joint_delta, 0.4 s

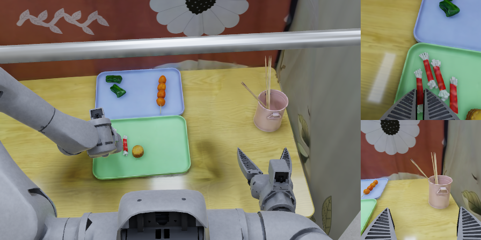R joints -143 5 8 -166 4 -25 6, 356 -265 158, 93 -2 -37, -3 -100 -1, 119. L joints -49 34 157 -137 -156 -35 46, 473 194 23, 46 10 -88, 23 -97 0, 11. Camera -236 -16 1149, 58 -2 -81, -4 -100 0

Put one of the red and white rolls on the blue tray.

R500500500500500500500499 L455517493496480544508495
